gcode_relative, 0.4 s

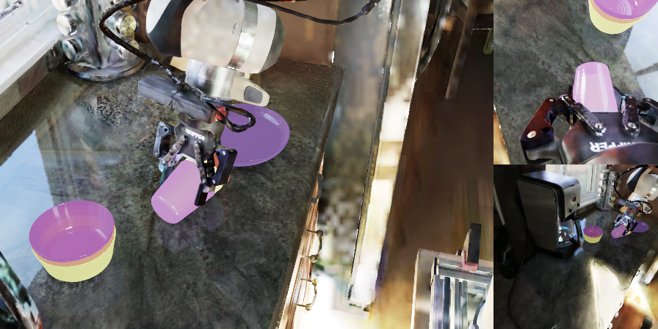R 494 -173 235, 16 45 -88, 94 -34 0, 70. Camera 188 518 883, 22 -76 -62, -96 -28 0

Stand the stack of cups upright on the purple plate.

G91 G1 X1.0 Y-1.5 Z8.7 A-2.6 B0.8 C-0.1 S29.2
